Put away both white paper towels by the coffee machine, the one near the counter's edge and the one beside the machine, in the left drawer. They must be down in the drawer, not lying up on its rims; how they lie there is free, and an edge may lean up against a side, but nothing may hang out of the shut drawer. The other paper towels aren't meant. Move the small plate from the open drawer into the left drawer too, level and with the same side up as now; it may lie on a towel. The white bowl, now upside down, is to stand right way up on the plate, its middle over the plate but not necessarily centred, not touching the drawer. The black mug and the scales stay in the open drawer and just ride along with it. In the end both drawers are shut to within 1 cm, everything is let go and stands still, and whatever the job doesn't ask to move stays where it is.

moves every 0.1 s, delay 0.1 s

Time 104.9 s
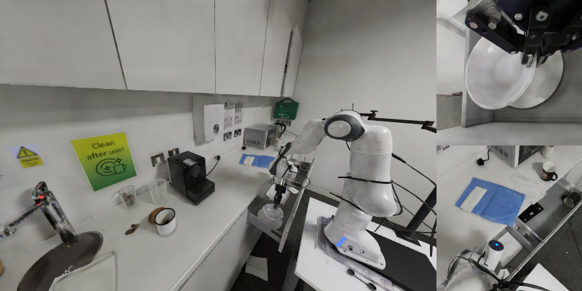C520 R606685412470585457439448440008e645527385

R498503517505499501492
R499503514504499501492
R500503510
R501502506
R501502503
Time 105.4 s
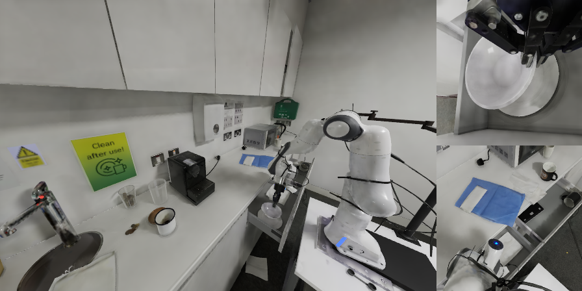C520 R605685416469586460441450437008e645528385

hold
hold
hold
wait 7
R499507499
R499515499
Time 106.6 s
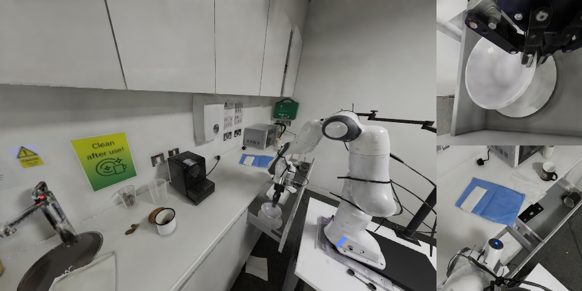C520 R605686416469587461441450437008e644528386

R499523498
R498529498
R498528499
R498524500
R498516501
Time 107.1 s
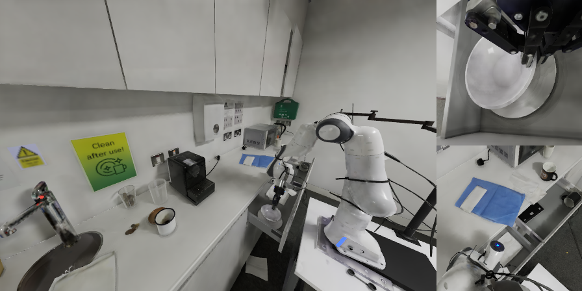C520 R605691416468586461441450437008e639531388

R498510501
R498506501
R498504500
R498503499500499501525
R498503499500499501525
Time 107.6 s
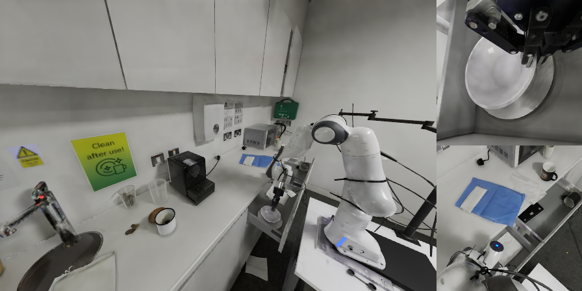C520 R605694416469587461440450437008e636534390

R499503499500500500525
R500503499500500500516
R501503499500500499508
R501503500
R501502500
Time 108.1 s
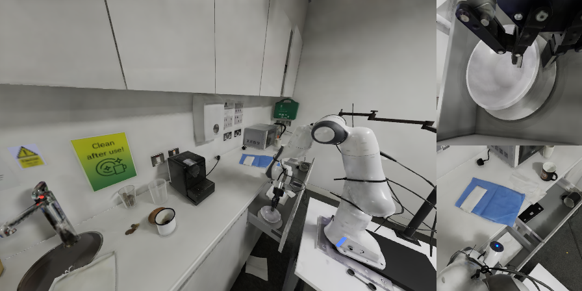C520 R605695416468586461441449437033e637534391

hold
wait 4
R503490504
R506481508
R510471511
R512463513
